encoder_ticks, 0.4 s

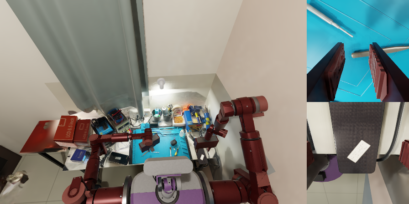R joints 38 96 75 113 35 26 -41, 341 -345 67, -10 0 -100, 5 -100 0, 87. L joints 16 81 -1 -100 -74 92 61, 384 76 45, 0 0 -100, -48 88 0, 24. Camera -100 40 1159, 68 -1 -74, -5 -100 -3
2475,3139,2906,3337,2445,2341,1587,87,2232,2971,2032,911,1203,3089,2741,24

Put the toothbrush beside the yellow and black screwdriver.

2474,3141,2904,3333,2445,2345,1588,86,2284,2892,2017,887,1249,3087,2688,23
